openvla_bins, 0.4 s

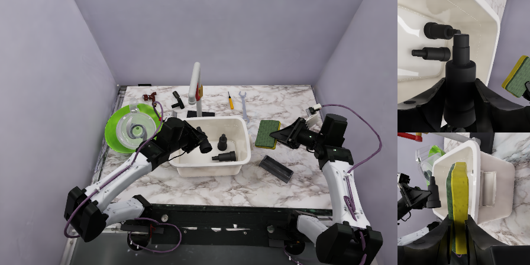R 286 7 820, -63 -38 68, 55 39 74, 13. L 7 24 873, 53 -28 80, 56 -60 -58, 37. Camera 974, -3 -53 -85

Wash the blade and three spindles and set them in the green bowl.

129 128 129 127 130 128 0 118 96 146 133 130 134 0
